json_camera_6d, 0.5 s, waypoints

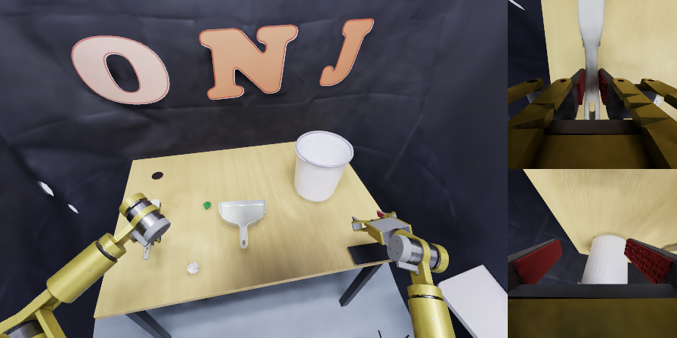R 417 176 902, 1 -8 100, -97 25 3, 83. L -371 256 855, -26 50 83, 96 6 26, 18. Base. Camera 921, 0 -71 -70
{"right": {"position": [0.417, 0.176, 0.902], "rotation": [0.246, 0.966, 0.079, -0.969, 0.245, 0.027], "gripper": 0.083}, "left": {"position": [-0.371, 0.256, 0.855], "rotation": [-0.076, -0.865, 0.495, 0.963, 0.064, 0.261], "gripper": 0.018}, "base": [0.000, 0.000, 0.000]}

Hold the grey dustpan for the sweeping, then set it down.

{"right": {"position": [0.417, 0.176, 0.902], "rotation": [0.246, 0.966, 0.079, -0.969, 0.244, 0.026], "gripper": 0.083}, "left": {"position": [-0.371, 0.257, 0.855], "rotation": [-0.076, -0.864, 0.497, 0.963, 0.064, 0.260], "gripper": 0.000}, "base": [-0.008, 0.023, 0.048]}
